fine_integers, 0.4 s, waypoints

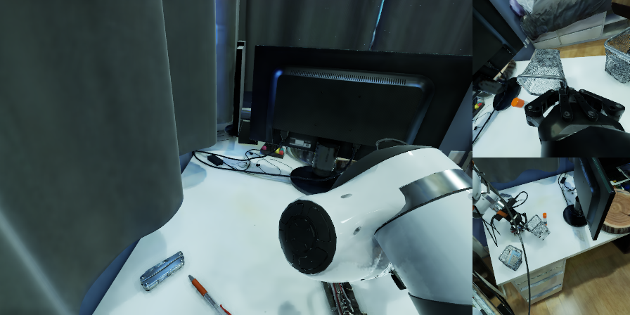R 482 223 100, 17 -83 -53, -91 8 -41, 5. Camera 298 627 448, 83 -31 -47, -33 -94 4
48190,22319,10004,14505,-19663,12242,487

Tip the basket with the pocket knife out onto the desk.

48386,19616,11292,8170,-27583,11365,0
